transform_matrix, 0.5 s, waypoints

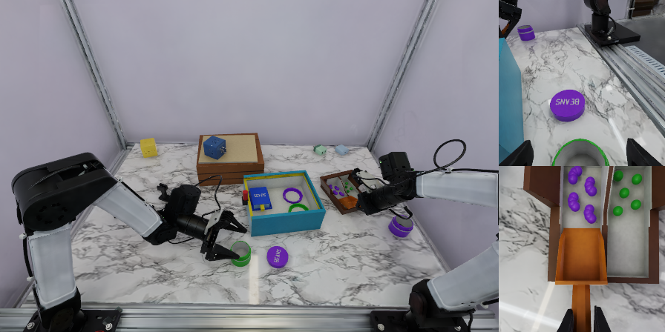R 328 -370 64, 46 14 -88, 33 -94 2, 14. L 181 21 80, -22 -94 -27, -97 24 -5, 77. Camera -180 1 658, 76 -1 -64, 0 -100 1
right matrix: 0.826 0.329 0.458 0.328 0.298 -0.944 0.142 -0.370 0.479 0.019 -0.877 0.064; gripper: 0.014
left matrix: -0.108 -0.969 -0.221 0.181 -0.248 0.242 -0.938 0.021 0.963 -0.046 -0.266 0.080; gripper: 0.077

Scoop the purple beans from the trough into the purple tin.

right matrix: 0.838 0.322 0.441 0.325 0.287 -0.947 0.145 -0.369 0.464 0.005 -0.886 0.066; gripper: 0.000
left matrix: -0.101 -0.971 -0.217 0.181 -0.253 0.236 -0.938 0.021 0.962 -0.040 -0.269 0.080
